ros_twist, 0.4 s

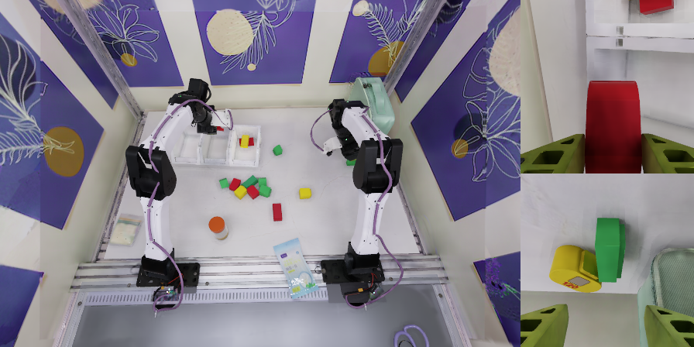R 428 -378 89, -1 -50 -87, 100 1 -2, 45. L 539 175 141, 45 -18 -87, -89 4 -46, 31. Camera -112 -8 853, 51 0 -86, -2 -100 -1

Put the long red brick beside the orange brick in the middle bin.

right_twist: {linear: {x: 0.001, y: -0.003, z: 0.001}, angular: {x: 0.00, y: 0.00, z: 0.00}}
right_gripper: {position: 0.044}
left_twist: {linear: {x: 0.003, y: -0.001, z: -0.121}, angular: {x: 0.00, y: 0.02, z: 0.00}}
left_gripper: {position: 0.020}
